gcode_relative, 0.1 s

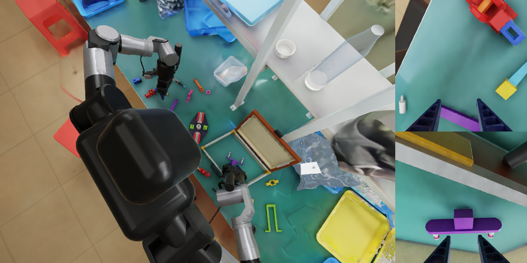R 301 -180 46, 36 21 -91, -51 86 0, 30. L 214 362 55, -41 -15 -90, 71 56 -42, 39. Camera 118 -109 1044, 13 19 -97, 81 -58 0

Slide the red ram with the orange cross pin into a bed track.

T1 G91 G1 X0.0 Y0.0 Z0.0 A0.0 B0.0 C0.0 S29.7
T2 G91 G1 X-2.2 Y4.2 Z-0.2 A-1.7 B-1.6 C-5.3 S39.9
